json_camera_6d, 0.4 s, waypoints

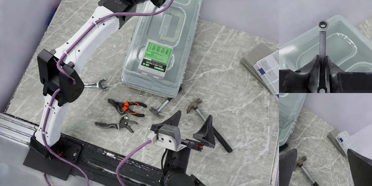R 152 67 517, 27 -94 21, 74 7 -66, 89. L 105 -355 622, 79 -49 38, 58 79 -19, 12. Camera 763, 1 -21 -98
{"right": {"position": [0.152, 0.067, 0.517], "rotation": [-0.609, -0.341, -0.716, 0.744, 0.067, -0.665], "gripper": 0.089}, "left": {"position": [0.105, -0.355, 0.622], "rotation": [0.203, -0.369, -0.907, 0.583, 0.790, -0.191], "gripper": 0.012}}

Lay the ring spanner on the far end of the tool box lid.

{"right": {"position": [0.152, 0.067, 0.516], "rotation": [-0.609, -0.340, -0.717, 0.744, 0.068, -0.664], "gripper": 0.089}, "left": {"position": [0.124, -0.361, 0.618], "rotation": [0.163, -0.323, -0.932, 0.584, 0.793, -0.173], "gripper": 0.000}}
